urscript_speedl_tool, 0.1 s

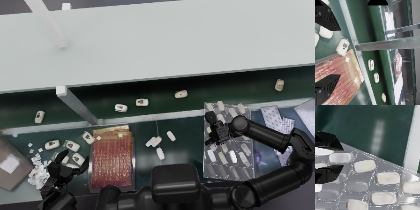R 306 1221 217, 3 100 -7, 95 -1 30, 39. L -421 1139 158, 23 56 80, 96 3 -29, 108. Camera 1265, -1 94 35, 100 1 0

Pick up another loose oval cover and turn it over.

speedl(in_tool([-0.009, -0.001, -0.052, 0.02, -0.03, 0.00]), a=5) # right
rq_move(131) # right
speedl(in_tool([0.000, 0.000, 0.000, 0.00, 0.00, 0.00]), a=5) # left
rq_move(0) # left
